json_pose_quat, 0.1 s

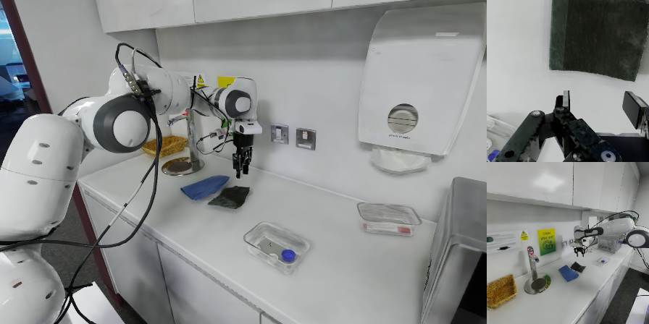R 673 64 122, -15 -5 -99, 92 35 -16, 60. Camera 48 -543 578, 65 63 -42, 68 -73 -4
{"arm": {"position": [0.673, 0.064, 0.122], "rotation": [0.047, -0.568, -0.819, 0.064], "gripper": 0.060}}

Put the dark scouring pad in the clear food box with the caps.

{"arm": {"position": [0.709, 0.082, 0.090], "rotation": [0.053, -0.611, -0.787, 0.071]}}
